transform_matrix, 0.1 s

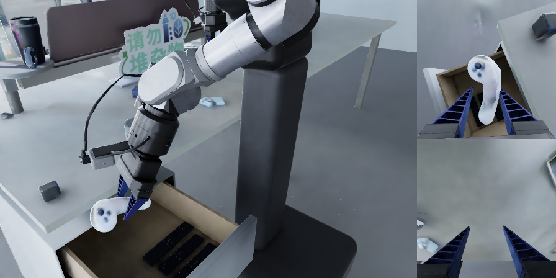R 366 -270 371, 0 -1 -100, 5 -100 1, 71. L -23 544 264, 18 46 -87, 94 -34 2, 54. Camera -506 823 754, 55 -66 -51, -76 -65 0
right matrix: 0.999 0.051 0.003 0.366 0.051 -0.999 -0.005 -0.270 0.003 0.005 -1.000 0.371; gripper: 0.071
left matrix: 0.286 0.940 0.185 -0.023 0.819 -0.340 0.463 0.544 0.498 0.019 -0.867 0.264; gripper: 0.054

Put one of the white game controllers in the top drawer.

right matrix: 0.999 0.051 0.004 0.366 0.051 -0.999 -0.007 -0.269 0.003 0.007 -1.000 0.371; gripper: 0.072
left matrix: 0.224 0.961 0.160 -0.027 0.836 -0.274 0.475 0.546 0.501 0.027 -0.865 0.232; gripper: 0.013
